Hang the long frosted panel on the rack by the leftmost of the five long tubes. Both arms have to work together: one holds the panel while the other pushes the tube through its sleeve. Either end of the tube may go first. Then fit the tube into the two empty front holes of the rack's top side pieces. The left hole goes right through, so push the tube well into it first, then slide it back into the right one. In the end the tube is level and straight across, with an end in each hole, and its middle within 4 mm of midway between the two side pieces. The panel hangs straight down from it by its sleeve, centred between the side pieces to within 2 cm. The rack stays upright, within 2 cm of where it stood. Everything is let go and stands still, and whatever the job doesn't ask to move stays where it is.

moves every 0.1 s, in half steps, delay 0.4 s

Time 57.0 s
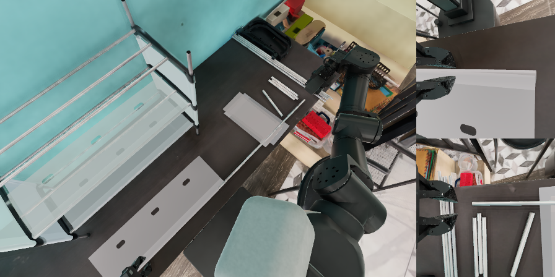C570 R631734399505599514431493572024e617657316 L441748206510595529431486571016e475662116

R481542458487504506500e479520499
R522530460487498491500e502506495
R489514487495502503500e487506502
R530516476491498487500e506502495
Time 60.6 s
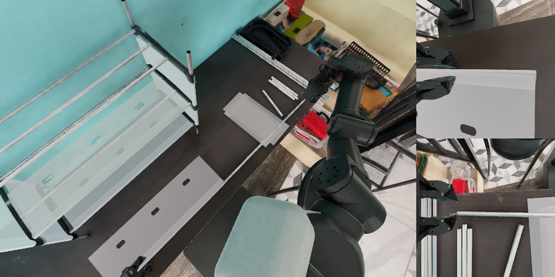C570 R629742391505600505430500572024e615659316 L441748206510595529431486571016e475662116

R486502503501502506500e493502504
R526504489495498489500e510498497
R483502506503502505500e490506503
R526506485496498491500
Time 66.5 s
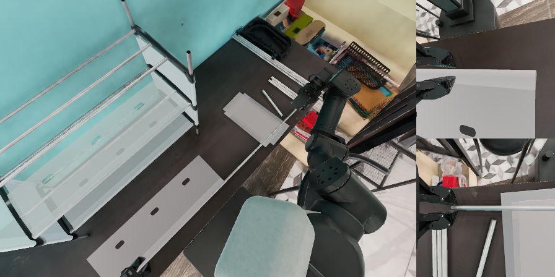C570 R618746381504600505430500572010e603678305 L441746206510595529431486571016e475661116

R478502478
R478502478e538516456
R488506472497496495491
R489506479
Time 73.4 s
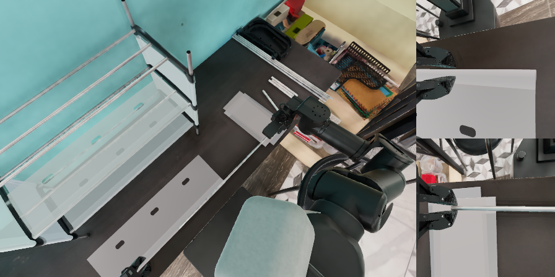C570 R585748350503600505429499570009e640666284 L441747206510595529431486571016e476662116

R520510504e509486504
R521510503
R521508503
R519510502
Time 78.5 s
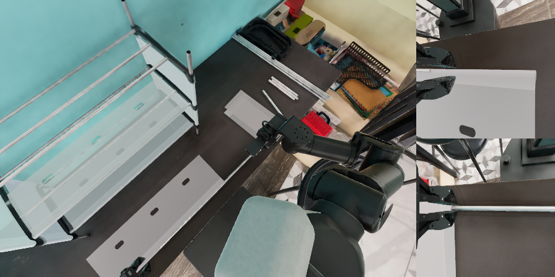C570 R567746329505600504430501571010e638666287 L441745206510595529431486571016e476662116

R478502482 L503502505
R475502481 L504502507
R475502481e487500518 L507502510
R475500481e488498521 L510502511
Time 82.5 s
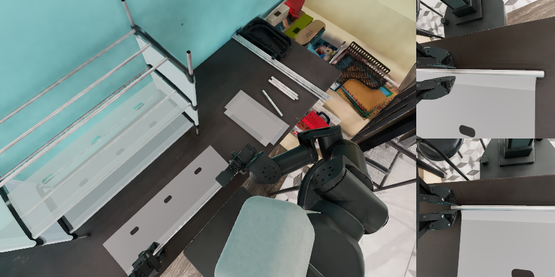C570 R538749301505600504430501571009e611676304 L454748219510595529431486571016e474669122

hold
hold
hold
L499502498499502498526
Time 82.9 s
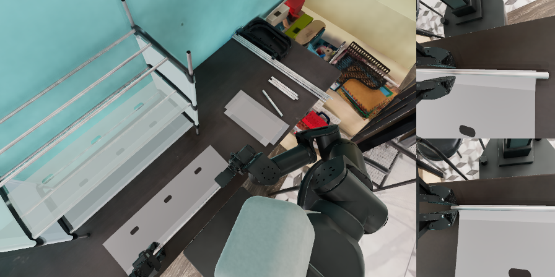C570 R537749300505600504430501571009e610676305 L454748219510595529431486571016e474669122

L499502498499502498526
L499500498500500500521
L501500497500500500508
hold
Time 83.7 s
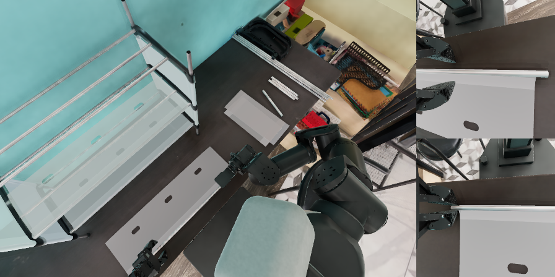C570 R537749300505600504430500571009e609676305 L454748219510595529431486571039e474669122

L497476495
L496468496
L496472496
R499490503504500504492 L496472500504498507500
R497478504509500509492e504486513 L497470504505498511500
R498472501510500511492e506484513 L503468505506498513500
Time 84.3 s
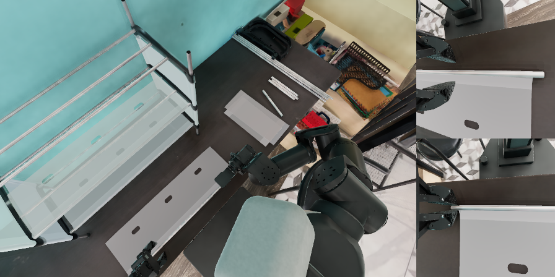C570 R537749300505600504430500571009e609675305 L454746218511595528431487572040e474668121

R496470502512500510492 L499468507507498514500
R498480501508500507492 L504478507504498509500
R496480502506500508492 L500478504504498509500
R495472507510500511492 L501474506506498513500
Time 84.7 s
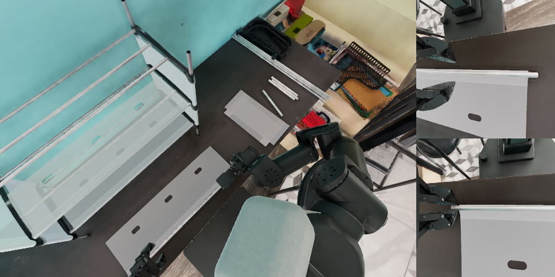C570 R537747301501600508430495572009e610674306 L453740217506595530431482570040e475665119

R495472503510500511492 L499470507507498514500
R498474501509500509492 L502470508509498513500
R496474502509500509492e522508478 L501470506508496512500
R496474504510500511492e526512471 L499472507506496513500
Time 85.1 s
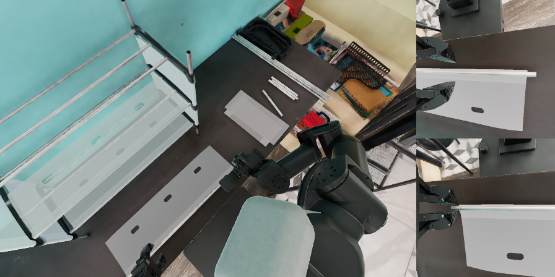C570 R536741302494599516431485571009e611673307 L452735218497594533432474569040e477664116

R496474504508502512492 L499472512507498514500
R492472506510500511492 L504474512508498512500e529510495
R491472509510500511492 L501474511508498512500e534512496
R492476506509500509492e524512468 L500476509508496512500
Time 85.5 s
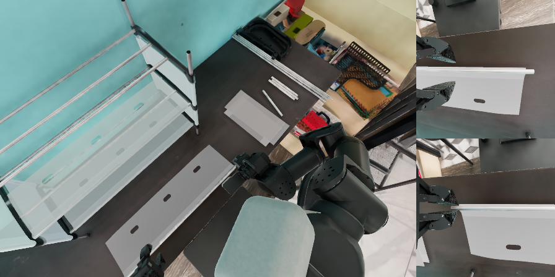C570 R535736303487596524432474569009e614673305 L452729219487592538434464566040e480662114

R496482504506502508492e523516462 L502482508506498508500
R496484504504504509492 L501484511505498506500
R490478512509500509492 L493478513506498513500
R486474512510500511492 L495476516507498514500e529518504
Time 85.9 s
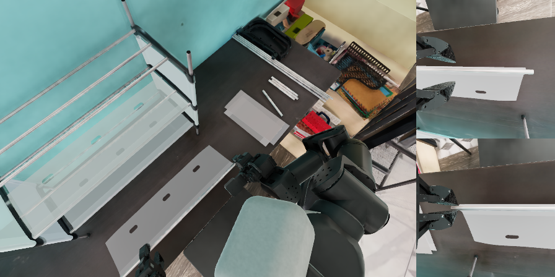C570 R533730305480593531434464566009e617674302 L450724220477588542437454562040e484663113

R488474513511500513492e519508470 L496476515508498512500e534520505
R487476511510500511492e522510464 L496478515508496512500
R497486504504502507492 L496482509506496508500
R491484509506502508492 L499486512505498506500
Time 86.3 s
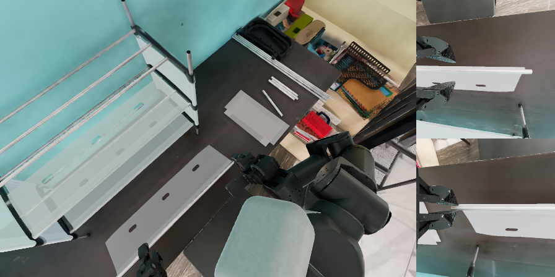C570 R531726307474590536437456564009e620676297 L449720222469584544440447560040e486664113

R488480513509502509492 L490480516506498513500
R485478514511500513492 L491480518509498513500
R485480514510500511492e513502482 L490482516508496512500e531518509
R493486508505500506492e510504479 L496490509504498507500e529516508
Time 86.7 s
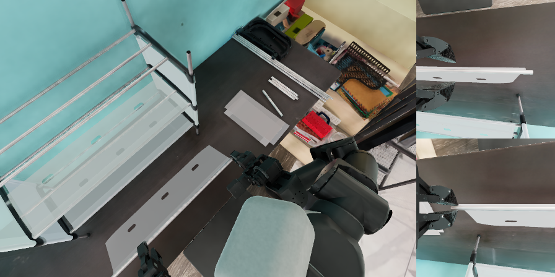C570 R529722309468585542440448561009e623677293 L448717224462580547444440556040e491667114

R499494503 L498496505
R500498500 L499498503
hold
hold
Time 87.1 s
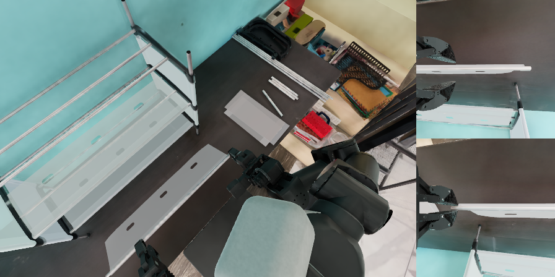C570 R526718312462579548444439556009e624677291 L446713227454574549449433553040e494669115

hold
hold
L497504504503498501493
L495510507502500499493
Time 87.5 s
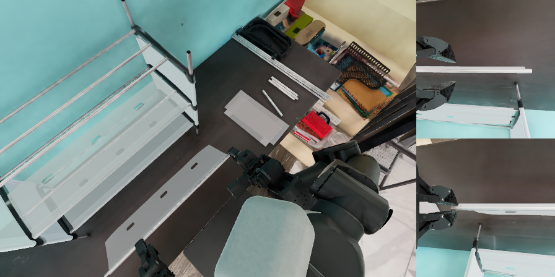C570 R526718312462579548445439556009e625677290 L446713227454573550449432552040e496670116

L496514506500500500494
L492508506
L496510506
L496508504
L498510505
L498508505
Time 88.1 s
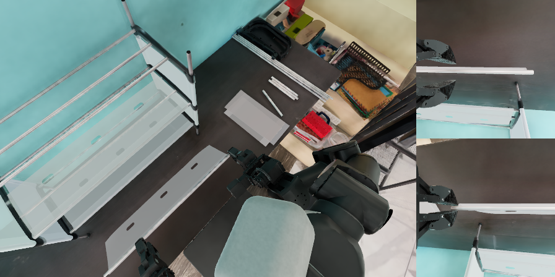C570 R526718312462579548445439556009e625677290 L445714228453573550449431552033e496671117

L498508505
L498508505501500497500
L498510505e512506505
L496506504e513508504
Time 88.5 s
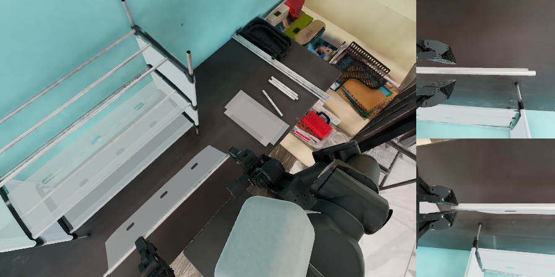C570 R526718312462579548445439556009e625677290 L444716229453573550449431552033e496673118

L496504500
L495504503
L496506504
L494506505
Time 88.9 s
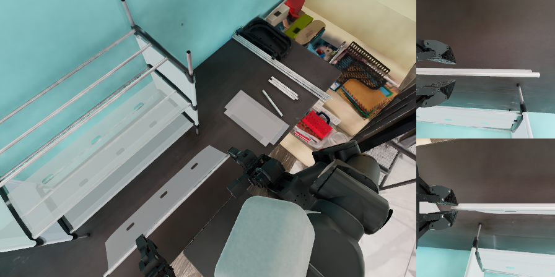C570 R526717312462579548445439556009e625677290 L444718230454573550448432552033e496674119

L497504504
L499502503500500500468
L501500502500500500468
L500500500500500500479
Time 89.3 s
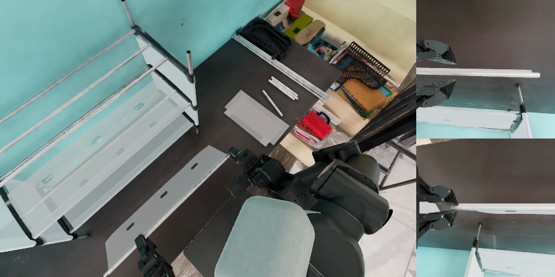C570 R526717312462579548445439556009e625677290 L443719231453573550448432552033e497675119

L500502500502500499486
L500500500502500499486
L501502497500500500486
hold
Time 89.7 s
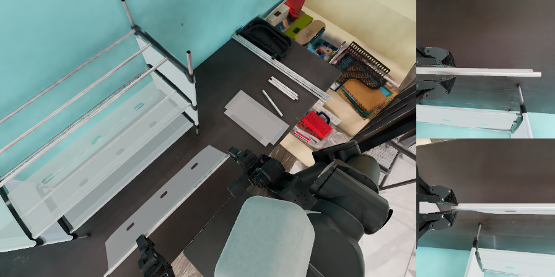C570 R526717312462579548445439556009e625677290 L442719231453573550448432552016e497675120

hold
hold
hold
R497490504505500506492 L496490504504500504490
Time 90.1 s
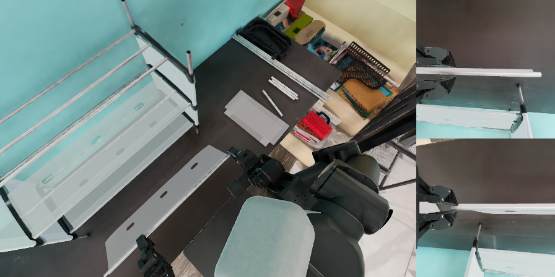C570 R526717312462579548445439556009e625677290 L442719231453573551448431551016e497675120

R495482507513502512492 L491480509510500511490
R496480504513502513492 L488474513512502514490
R496486502511502513492 L490476512510502511490
R499484503513500512492 L494474510511502513490
R497480504513500513492 L493470508513502513490
R498480501513500513492e521494476 L495470507513502513490
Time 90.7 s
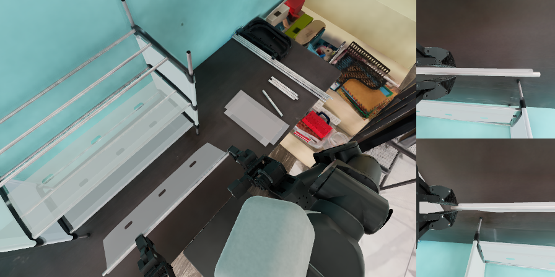C570 R524714314457573553449432553010e626677289 L441717233450568554452427548016e498674118

R500486500512500510492e521496474 L495476507510500511490e523494493
R502486499510500511492 L497476504511500513490e530492492
R496478502514498515492 L496468502517498516490
R497478499516498514492 L499472498516498514490
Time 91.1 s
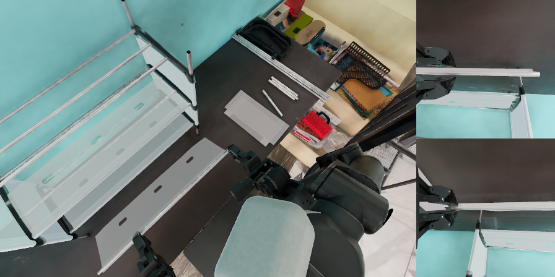C570 R523709315450562561458422546010e628676287 L439712234445558560459419541016e500671116

R501488497511498508492e517494480 L501484497509500509490
R501490497509498509492e519492479 L501482497510500511490
R500480500513500513492 L500472500514498515490
R499478498515498513492 L501472497515498517490
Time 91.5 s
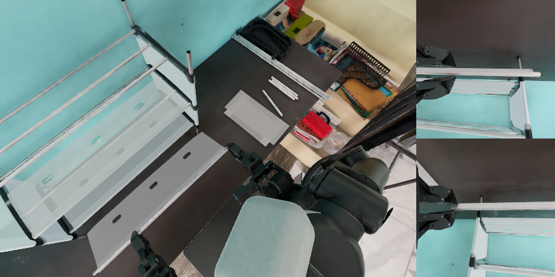C570 R522704316444550566467413537010e631675284 L439706235439546565468411532015e504669114

R501488497508498507492 L501484497510498511490
R501488497509498509492e513492485 L501484497509500509490
R497476499513498513492e514494479 L499472498513500513490
R501478497513500512492 L501472497514498515490e527494500
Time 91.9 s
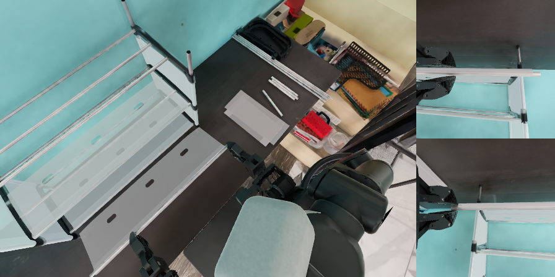C570 R521699316439537570475407527009e634673281 L438700235435533568476406523015e507666112

R499482498512500510492 L501478497513498512490e528498502
R499484498511498508492 L500480496510498511490
R497480499510498511492 L499474498510500511490
R497476499510498511492e510496484 L497470499511500513490
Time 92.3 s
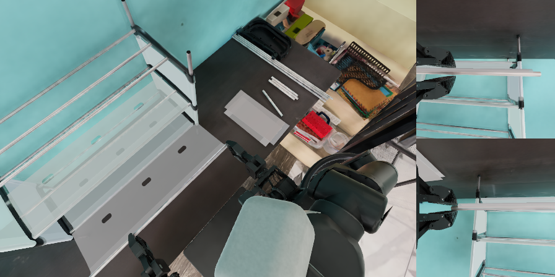C570 R521694316436525572483403519009e636672280 L438695234432521570485402515015e509664111

R497474499512498510492e512496479 L497470499511498513490
R501482502509500509492 L500478500509500509490
R500482500508500507492 L500478500508500507490
R499478498508500507492 L498472501506500508490e511502504
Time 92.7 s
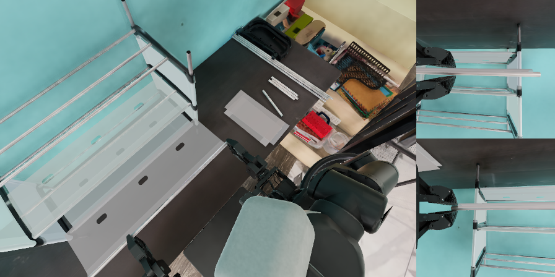C570 R520689316434513573491401510009e637671279 L438690234430510571493400506015e513664111

R497474499509500509492 L497468504509500509490
R497472499509500509492 L496464502509500509490
R497474499509500509492e504502485 L496466502509500509490
R497476499509500509492e504500485 L498468501508500507490
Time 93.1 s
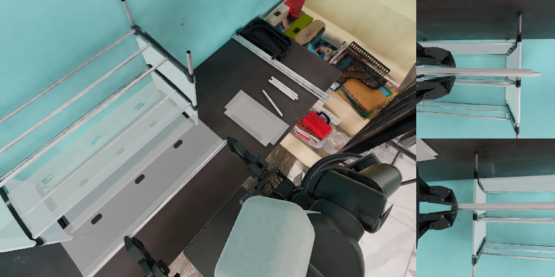C570 R520684317433504574498400503009e638671277 L438686234430501571499400500016e513664111

R497480504 L496472504
R493478508 L493470508
R491472509 L489464510
R491470509 L489462510
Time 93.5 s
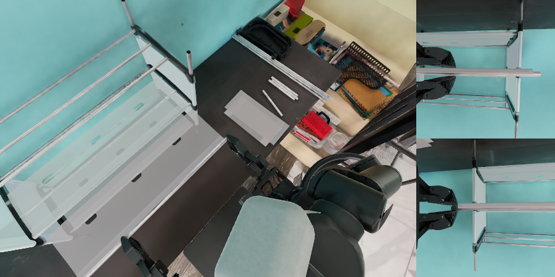C570 R519678316433494574505400497009e638672276 L438680234430493571504400495016e514664112

R490472507 L491462509499500503490e506512508
R488472508 L491462509e507512510
R488470508 L488462508
R492476506500500500492 L492468506
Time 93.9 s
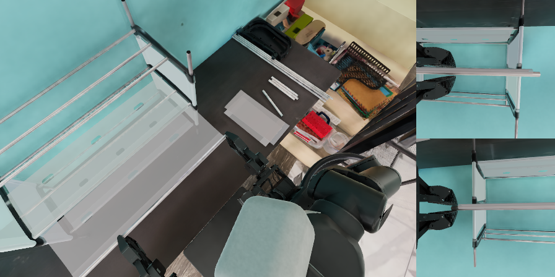C570 R518674318433493574506400496009e637672276 L436675235430493571504400494016e514665112

R491478509498500496492 L491472509500498500490
R487480513496500496492 L487472513499500498490
R486474516496500497492 L485468514499500498490
R486476516 L483468515497500499490
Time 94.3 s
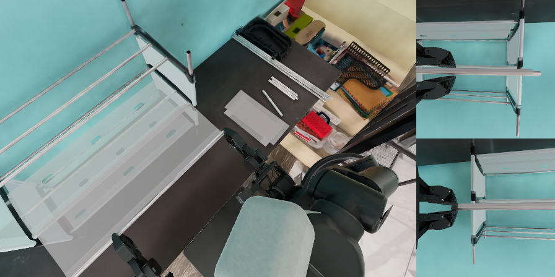C570 R516668319433493574505400496009e636674276 L434670237430494571504400496016e513667114

R485472514498500496492 L486466516497500499490
R485474514496500496492 L485466514497500499490
R486472516496500497492 L486464516499500498490
R487476515 L487468513e488530526
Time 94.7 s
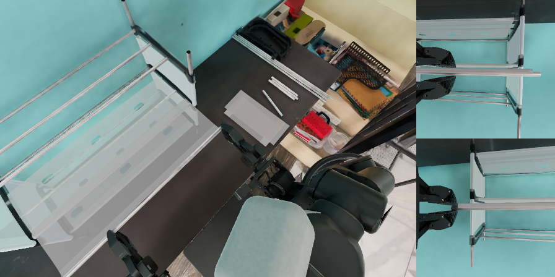C570 R514665322433498574502400499009e634676277 L432667239430499571500400499016e511671116

R488474513499500498492 L487468513500500500490
R487478513496500496492 L484470513496500497490
R485472514496500497492 L485464514496500497490
R486470516496500497492 L485464514497500499490
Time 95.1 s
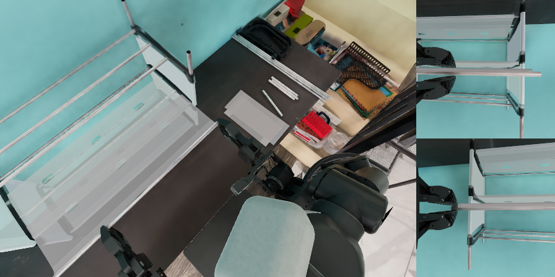C570 R511661325433503574498400503009e630679278 L429663242430503571497400502016e507676120

R487470515496500496492 L487464513499500498490
R486470516496500496492 L487464513499500498490e472534547
R486470516496500497492 L486464516497500499490e470534551
R487474513 L487468513497498499490
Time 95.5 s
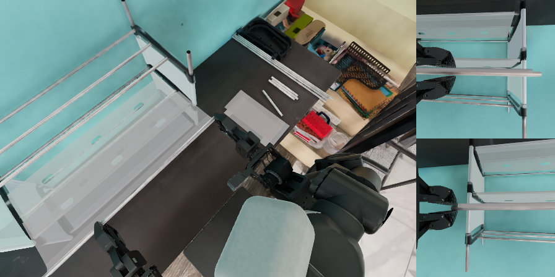C570 R508658328433509574494400507009e625682280 L426659245430509571493400506015e502682126

R488474513499500498492 L487468513499498498490
R487476513497500495492e461504533 L485472514499500498490
R485472514496500497492e455504536 L485468514499500498490
R485472514499500498492 L485470514497500499490
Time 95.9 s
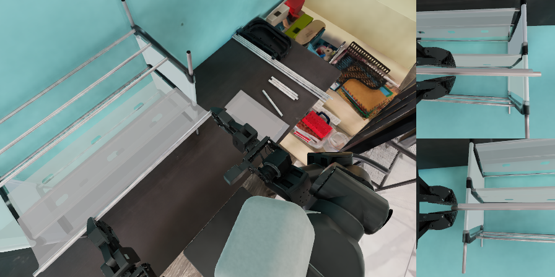C570 R505653330433514573491401511009e617685284 L423654248430514570490401510016e496687134

R486474516498500496492 L484466517499500498490
R486476516496502497492 L486470516499500498490
R487472515496502497492 L486468516499500498490
R488478513 L487474513
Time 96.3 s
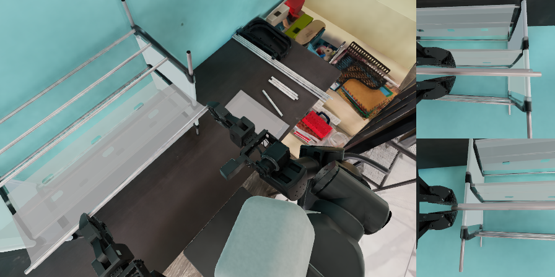C570 R502649333434518573488402513009e609686290 L421650250431518570486402512016e488691143

R489474514500500500492 L487472513500502500490
R489480514499500498492 L486474516
R489476514499502498492 L486470516498500501490e468498543
R488478513 L486472516
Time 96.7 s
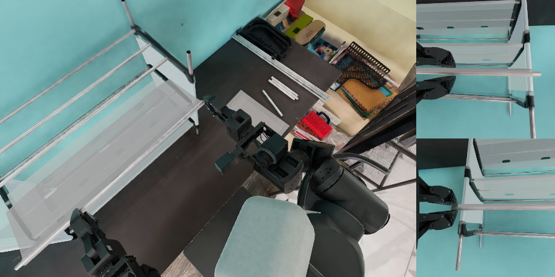C570 R500644335434522572485402516009e601687294 L418646253431522569484402515016e480692152

R487474515499502498492 L484470517500500500490
R489476514 L486472516
R489474514 L486470516500502500490
R490480512499502498492 L487476515
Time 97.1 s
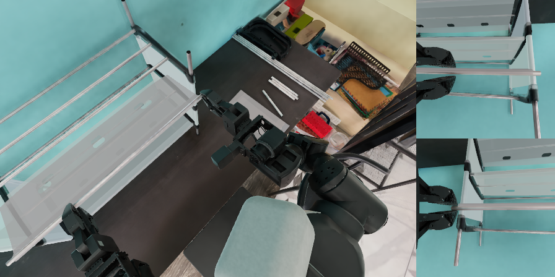C570 R497640338435524572484403518009e594686298 L415642256432524569482403517016e473691160

R493488508e473502500 L489482510
R496492506e485506492 L495488507
R498498505 L496492506e482488496
R498500505 L495492507e481488494
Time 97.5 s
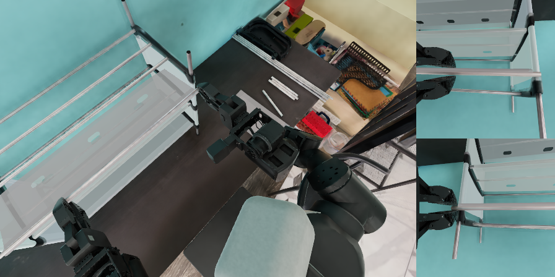C570 R495636340436525573483403519009e588684302 L412638259433526569481404518016e467689166

R497498504 L495492507
R497496504 L495492507
R497496504e486508489 L495492507501502502490
R497498504500502500492e484510486 L495492507e486490494
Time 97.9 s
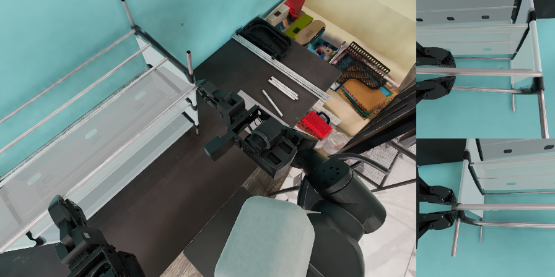C570 R495634341436526573482403519009e584684302 L411636260433526570481404518016e464688168

R497502504 L496492504
L497494504
L498496501
L500496500
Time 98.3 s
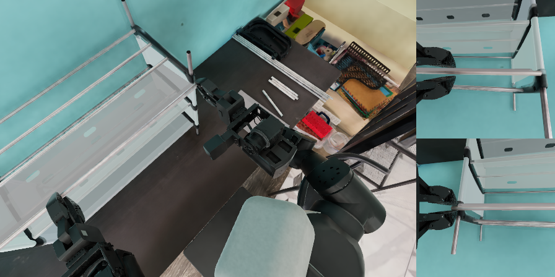C570 R494633342437525573483403518009e582685301 L410635262434526570481403518016e462687168

L500496500
L500496500
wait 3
R499492503 L495488507
R497482504500502500492 L490478512500502500490
R498476505 L489476514
R497482504 L491484509502502499490
R499492503500502500492e477508485 L495492507e479482490
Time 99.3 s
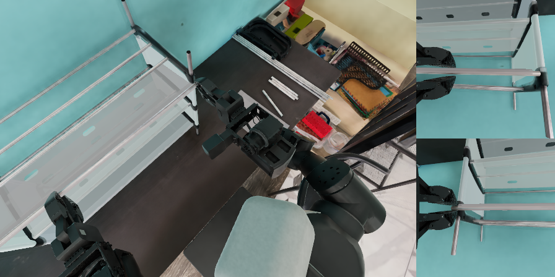C570 R494633342437526573483403519009e581685301 L410634262434526570482403518016e460685168

Re476512479 L496496504500502500490e479480484
R500504500498502501492 L496496504
L494498505
R500502500498502501492 L494498505498502501490
